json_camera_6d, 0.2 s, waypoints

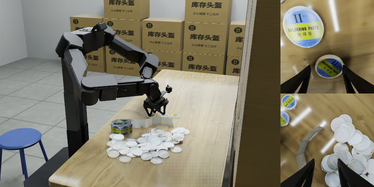R 112 96 1695, 37 78 50, 46 31 -83, 43. L 72 119 1929, 0 94 34, -50 30 -81, 59. Camera 792, 0 -94 -34
{"right": {"position": [0.112, 0.096, 1.695], "rotation": [0.806, -0.538, 0.246, 0.460, 0.307, -0.833], "gripper": 0.043}, "left": {"position": [0.072, 0.119, 1.929], "rotation": [0.866, 0.169, -0.470, -0.499, 0.299, -0.813], "gripper": 0.059}}

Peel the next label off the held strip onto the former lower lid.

{"right": {"position": [0.112, 0.096, 1.695], "rotation": [0.805, -0.539, 0.247, 0.461, 0.308, -0.832], "gripper": 0.044}, "left": {"position": [0.071, 0.116, 1.928], "rotation": [0.866, 0.174, -0.468, -0.499, 0.297, -0.814], "gripper": 0.060}}
